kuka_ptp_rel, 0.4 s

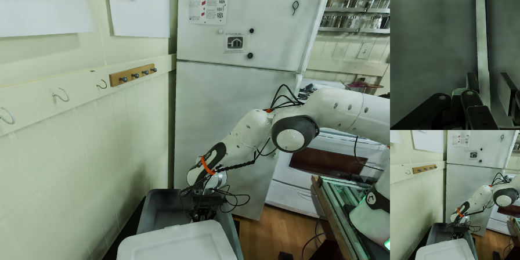R joints -9 84 -4 -72 42 135 25, 556 -57 -434, -13 45 -89, 95 30 1, 24. Camera 484 542 395, 20 -87 -45, -96 -26 6

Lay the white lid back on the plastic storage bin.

PTP_REL {A1 -3.46, A2 -13.07, A3 2.10, A4 -13.33, A5 2.24, A6 2.30, A7 -11.16}
